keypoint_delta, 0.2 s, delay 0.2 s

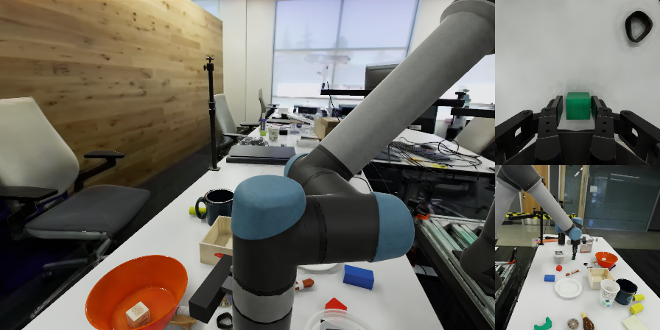R 18 405 225, -1 100 0, 39 1 92, 36. Camera 437, 0 34 94, 100 -1 0

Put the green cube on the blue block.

R502500501517501533489500467
